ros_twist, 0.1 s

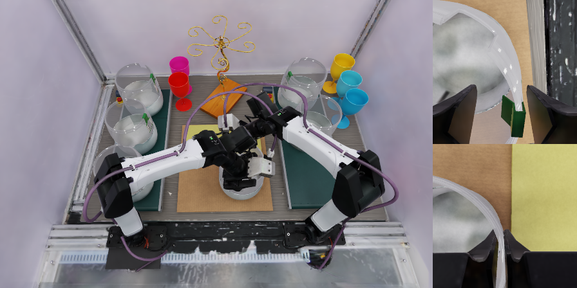R 274 -41 160, 6 70 -71, 100 1 9, 8. L 147 -51 150, -9 -50 -86, -99 13 3, 54. Camera -169 8 955, 49 2 -87, -1 -100 -2

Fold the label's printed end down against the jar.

right_twist: {linear: {x: 0.003, y: -0.013, z: 0.028}, angular: {x: 0.01, y: 0.05, z: -0.08}}
right_gripper: {position: 0.000}
left_twist: {linear: {x: -0.002, y: -0.003, z: 0.016}, angular: {x: -0.03, y: 0.02, z: 0.00}}
left_gripper: {position: 0.054}
